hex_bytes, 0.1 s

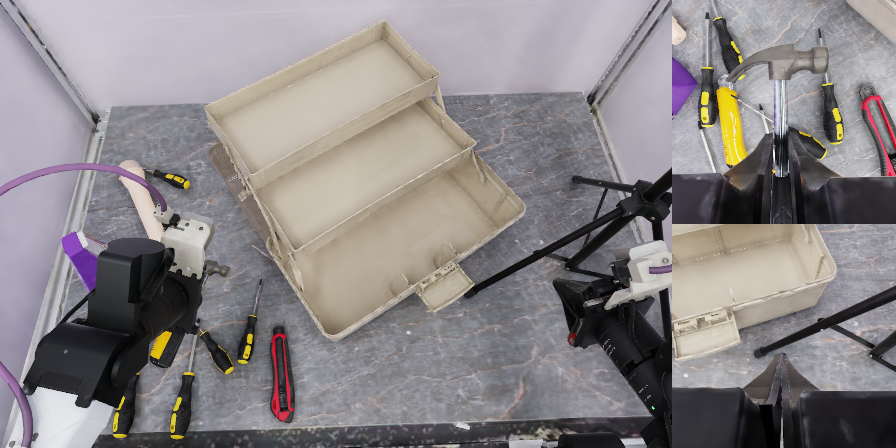R 294 596 211, -25 31 92, 96 0 27, 0. L -219 661 217, 13 76 63, 96 7 -28, 8. Camera 842, -1 89 45, 100 1 0

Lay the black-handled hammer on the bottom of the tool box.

800800800800800800FFF8568A98077AB81A85CFFF
